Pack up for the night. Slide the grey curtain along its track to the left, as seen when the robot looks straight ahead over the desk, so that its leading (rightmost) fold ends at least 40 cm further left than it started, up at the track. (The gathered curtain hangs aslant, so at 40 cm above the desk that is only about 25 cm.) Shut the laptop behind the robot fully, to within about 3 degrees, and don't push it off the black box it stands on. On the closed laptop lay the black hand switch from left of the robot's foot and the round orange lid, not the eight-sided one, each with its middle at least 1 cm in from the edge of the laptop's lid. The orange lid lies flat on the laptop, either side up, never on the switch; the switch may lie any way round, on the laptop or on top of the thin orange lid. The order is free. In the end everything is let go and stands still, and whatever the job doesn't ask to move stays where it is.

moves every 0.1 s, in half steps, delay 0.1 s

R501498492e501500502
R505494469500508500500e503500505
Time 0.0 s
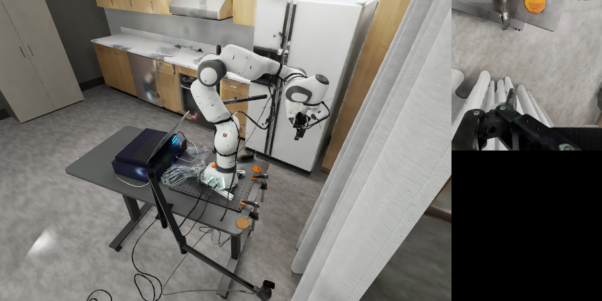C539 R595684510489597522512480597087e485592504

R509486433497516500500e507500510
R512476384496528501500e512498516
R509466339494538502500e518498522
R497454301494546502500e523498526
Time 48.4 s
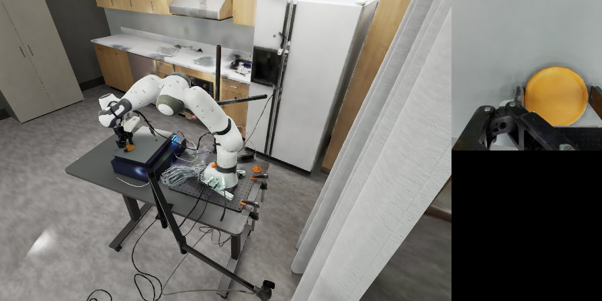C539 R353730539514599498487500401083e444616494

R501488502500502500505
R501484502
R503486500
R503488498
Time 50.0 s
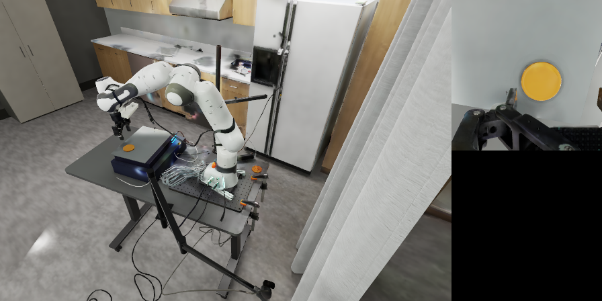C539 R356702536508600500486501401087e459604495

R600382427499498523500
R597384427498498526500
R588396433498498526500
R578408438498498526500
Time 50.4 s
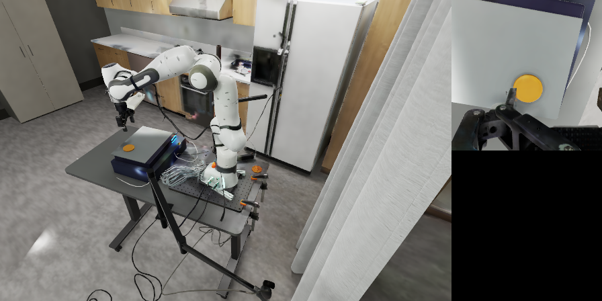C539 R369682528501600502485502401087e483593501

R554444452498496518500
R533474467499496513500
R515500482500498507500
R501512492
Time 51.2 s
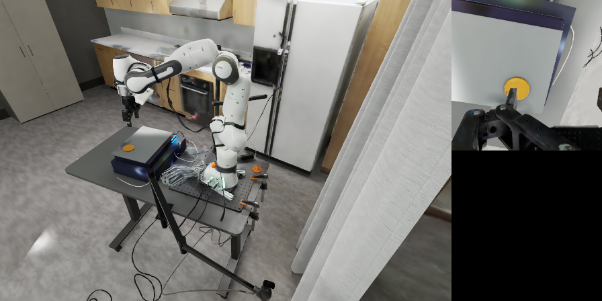C539 R378672521492600501486500401087e502591510

R496502501
hold
hold
hold
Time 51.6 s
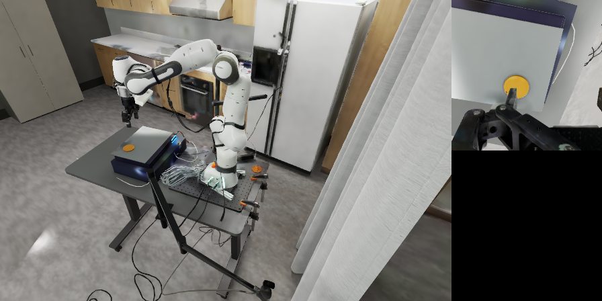C539 R377673521491600502486501401087e502591510

hold
R518492480500494500500
R536484457500486500500
R537482455499486498500
R552476442497482500500
R563474436496482498500
R574472428496478498500
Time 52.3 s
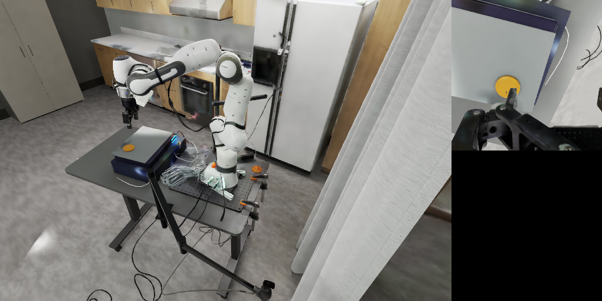C539 R380671514490600502493501400087e506591511

R566476441498482497500
R568476440499482498500
R568476437499480498500
R573474429498478497500
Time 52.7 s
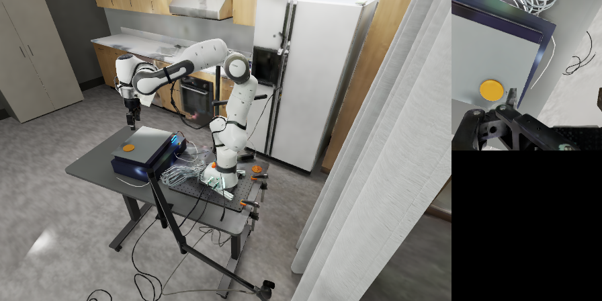C539 R387667505490600501503501400087e513592514

R563480443498482497500
R564478445499482498500
R567478443499480498500
R573476434500478497500
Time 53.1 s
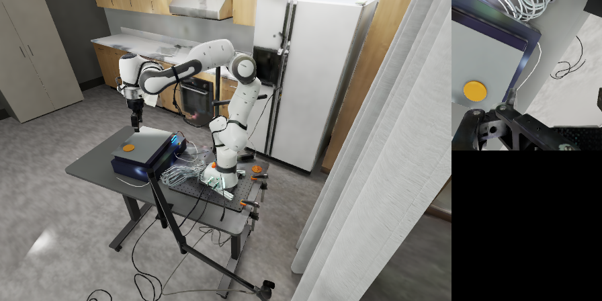C539 R394664496490599499512501401087e519594517

R562480446499482496500
R563478443498482497500
R566478441498480497500
R571476431498478497500
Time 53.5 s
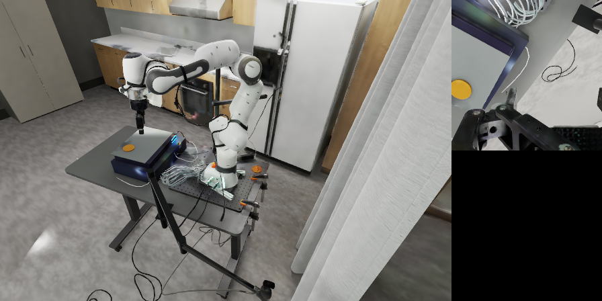C539 R401661487490599499521502402087e524595519

R562480442497482495500
R564480438495480496500
R567480436494480495500
R575478425494476495500
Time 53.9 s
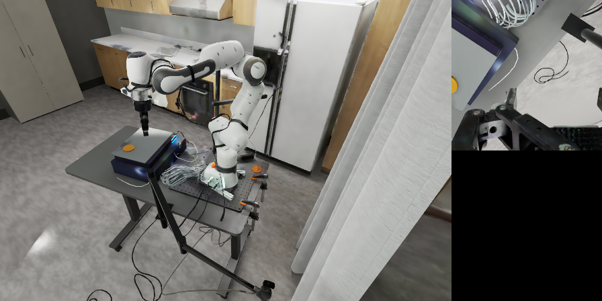C539 R408658478489599499530503405087e528597522

R565482440494480495500
R567480438494478495500
R568480437494478495500
R574478428494474495500
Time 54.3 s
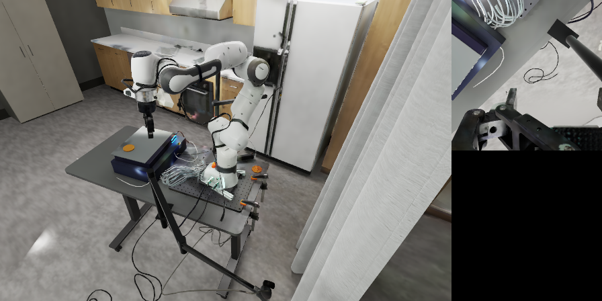C539 R415655469489599497538502408087e530599524

R565482442494478495500e507512524
R566482441494476495500e506512525
R569482439493476493500
R575478430493474493500
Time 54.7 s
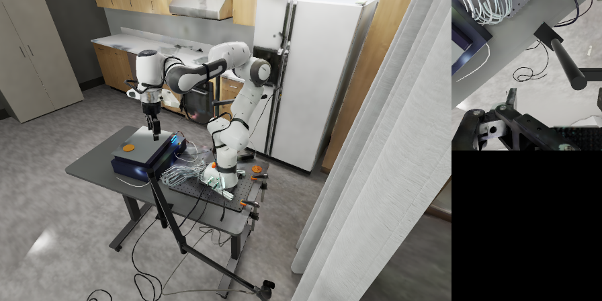C539 R423652460488599495547501412087e531600527

R563482443494478495500
R565480442494476495500
R568480440493474493500
R575478430491472494500
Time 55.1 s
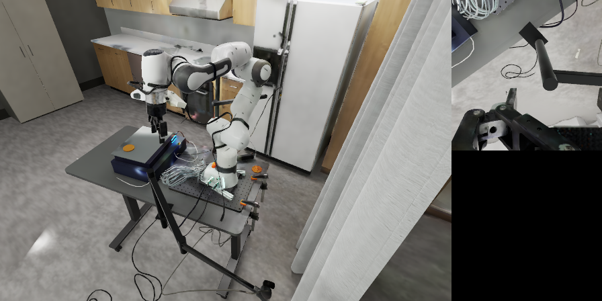C539 R430649451489599492555500417087e531601529

R564480445494476495500
R564478445494476495500
R566478441493474493500
R572474432491470494500
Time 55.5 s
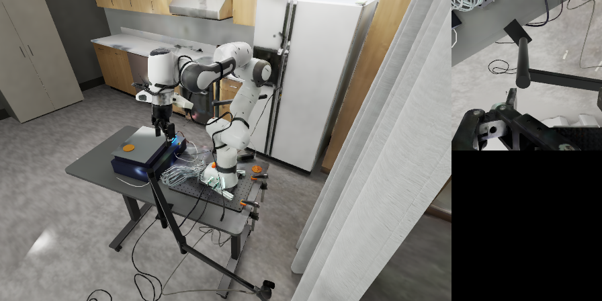C539 R438647442489599488563498423087e531602531

R560476443494474495500
R559474441492474496500
R560472436489472495500
R566470427488470496500
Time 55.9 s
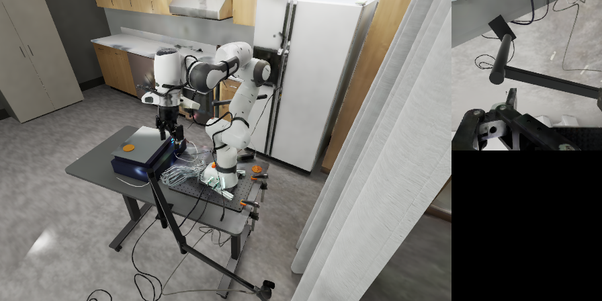C539 R446645433491598485571496430087e529602532

R555472439490474497500
R556472436490474497500
R559472431488472496500
R564470421488470496500
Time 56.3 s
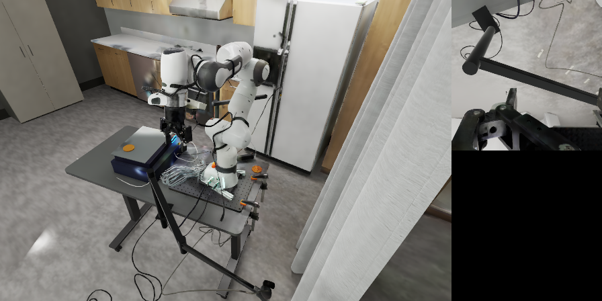C539 R454643425492598480578494438087e528602533

R552474434489474495500
R553474433489474495500
R554474428488472496500
R562472417488468496500
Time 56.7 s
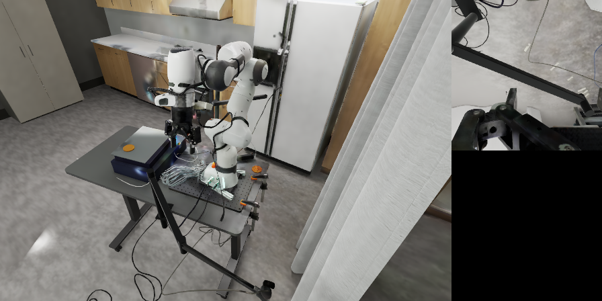C539 R461640416494596474584491447087e526602534

R552476432490474497500
R553476429490474497500
R555476425488472496500
R563472416488468496500
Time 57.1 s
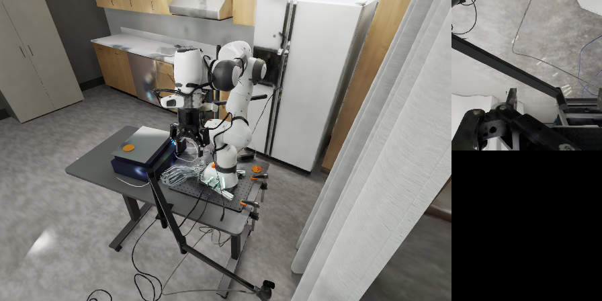C539 R469638408496595469590490457087e523601534

R552476432489472495500
R554476428490472497500
R556474424489472495500
R563472416488468496500
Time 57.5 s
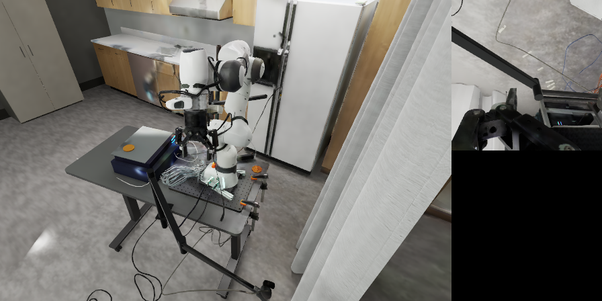C539 R476635399499593463594488468087e521600532

R553476429490474497500
R554476428490472497500
R556476424489472498500
R565472415488468496500
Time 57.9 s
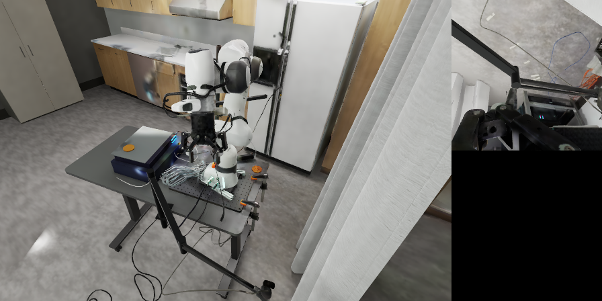C539 R484633390503591459597487479087e518598529

R554476430490474497500
R554476428490472497500
R556474424490472497500
R565472415488468496500
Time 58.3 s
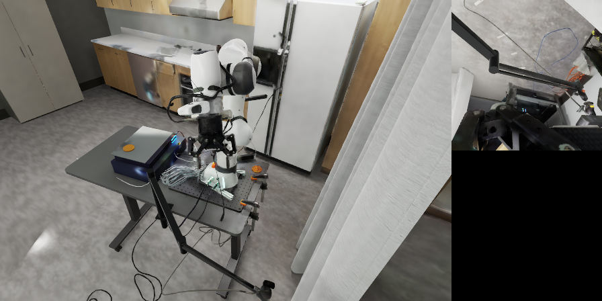C539 R492631381507589454599487490087e515596525

R554478428490474497500
R556478424490472497500
R558476423489472498500
R567472414488468496500
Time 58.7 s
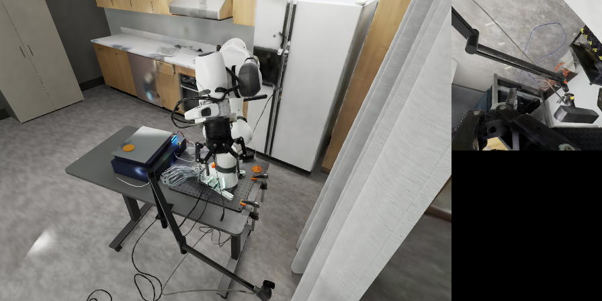C539 R499628372511586451599488502087e513594520

R554476428490474497500
R555476425490472497500
R557476421489472498500
R566472412486468498500
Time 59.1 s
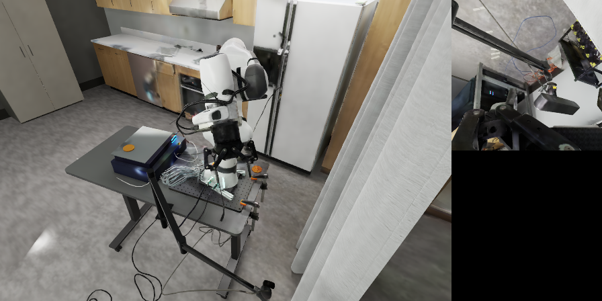C539 R507626363516584448598489513087e511592514

R556476426490474497500
R556478424490474497500
R558476420489472498500
R567472411486468498500
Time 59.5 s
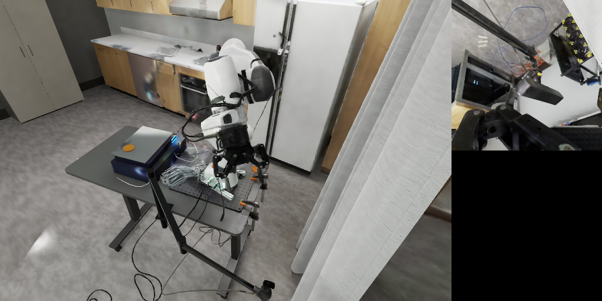C539 R515624355522581446597490524087e509591507

R555476425489474498500
R555478422489472498500
R558476420489472498500
R567472411486468498500
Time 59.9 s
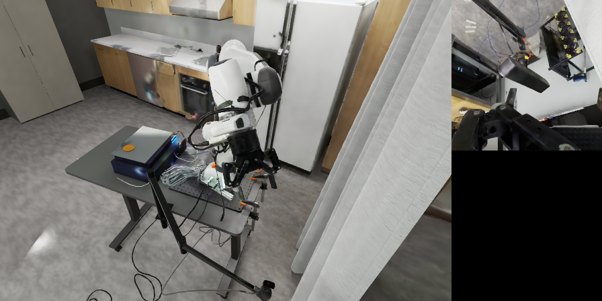C539 R522621346527579445593493535087e508590500

R556476424489474498500
R557476421489474498500
R557476421489472498500
R558474420488472496500
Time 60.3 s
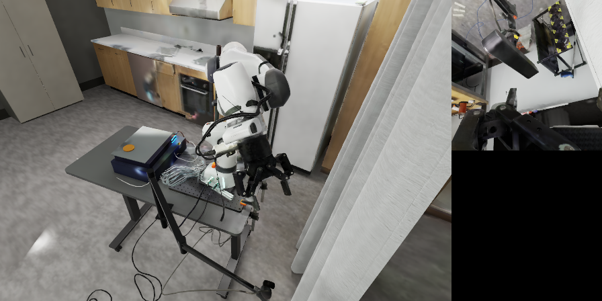C539 R530619337532576444589496546087e507590491

R555476425488474496500
R541482440490480497500
R534484447492482496500
R531484454493484497500
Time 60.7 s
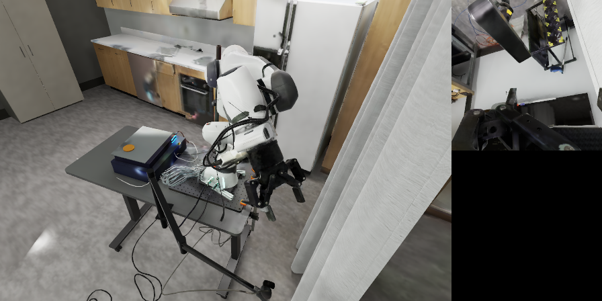C539 R536617329537574444584498554087e507591483

R529484458493484497500
R530486462495484496500
R527486466495486496500
R524488468495486496500
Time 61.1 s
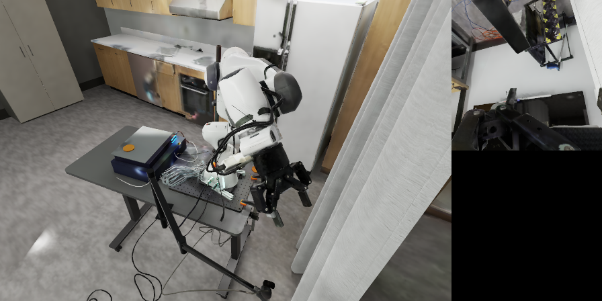C539 R539616325539573444582500557087e507592479

R524488471495486496500
R524490471495486496500
R522490475498488497500
R518492480498490497500
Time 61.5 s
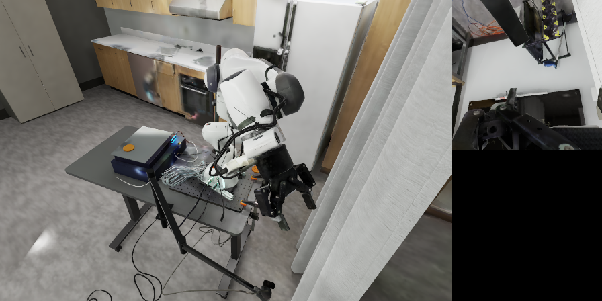C539 R541615323541572444580501559087e507593476

R515494482499490496500
R511494488499492496500
R509494489499492496500
R510496490499492496500
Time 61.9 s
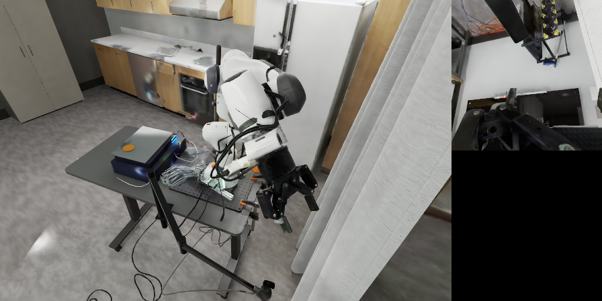C539 R542615322542571444580501560087e507593475

R507498493500492497500
R504500495
hold
hold
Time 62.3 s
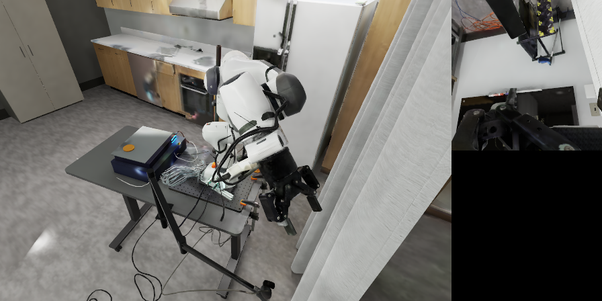C539 R543614320545571445578500563087e507594473

R496498501
R495498503
R498500504
hold
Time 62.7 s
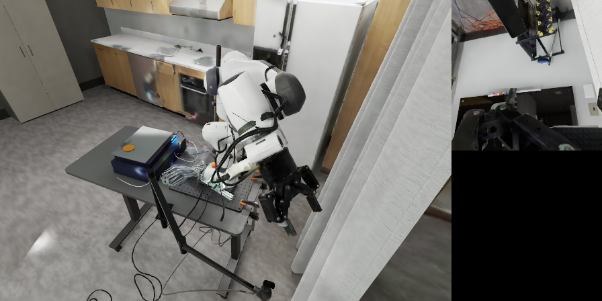C539 R543614320545571445578500563087e507594472

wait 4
R517500478496498498500
R535498453494496495500
R538498449493496493500
R547496428490494492500
R552494414487494492500
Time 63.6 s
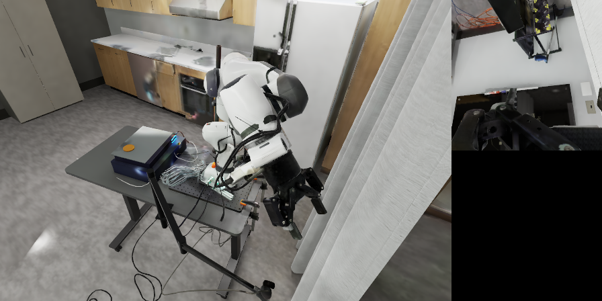C539 R546614318547569446576499565087e507595469

R560490401485492489500
R552490414486494490500
R557490414486494490500
R563488412486496490500
